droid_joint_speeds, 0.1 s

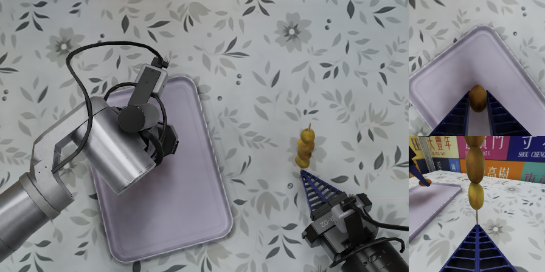R joints 14 -30 24 -95 13 -18 -62, 350 -149 56, 85 49 -19, 50 -86 0, 2. L joints -44 37 -44 -95 39 74 59, 437 107 56, 35 -16 -92, -39 -92 1, 26. Camera 134 28 1151, 26 -1 -97, -3 -100 0

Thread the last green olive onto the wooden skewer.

[0.00, 0.00, 0.00, 0.00, 0.00, 0.00, 0.00, 1.00, 0.42, 0.15, 0.16, -0.70, -0.45, -0.38, -0.44, 0.80]
